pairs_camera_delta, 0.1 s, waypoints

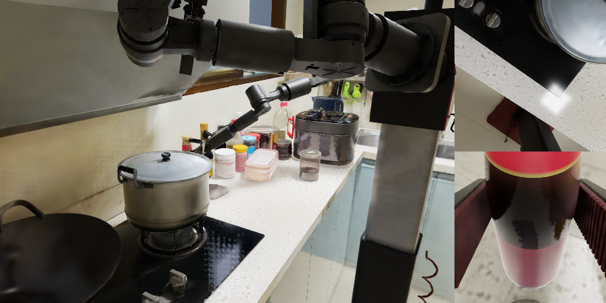R -156 26 1303, -81 50 31, 16 -33 93, 49. L -84 -167 657, -20 88 43, -9 -45 89, 86. Camera 529, 0 -95 -31

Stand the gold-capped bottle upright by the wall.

R: position x=+0 y=+3 z=-1 rotation rx=-0.3 ry=+0.1 rz=+0.0 grip=-42 | L: position x=+0 y=+0 z=+0 rotation rx=+0.0 ry=+0.0 rz=+0.0
